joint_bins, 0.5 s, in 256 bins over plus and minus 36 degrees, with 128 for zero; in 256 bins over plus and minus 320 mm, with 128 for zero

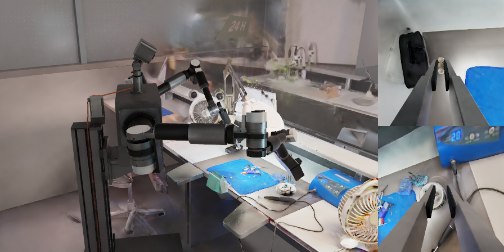R joints 6 64 -15 -80 79 44 54, 734 -183 106, 52 33 -79, 21 -94 -25, 16. L joints -20 62 38 -116 -66 67 -114, 614 295 54, 43 18 -89, 35 -94 -2, 9. Torso joints 492. Base. Camera 56 -1515 861, 14 93 -34, 99 -15 0

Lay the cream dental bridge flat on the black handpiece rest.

128 128 128 128 128 128 128 51 127 113 133 128 124 142 98 13 128 128 128 128
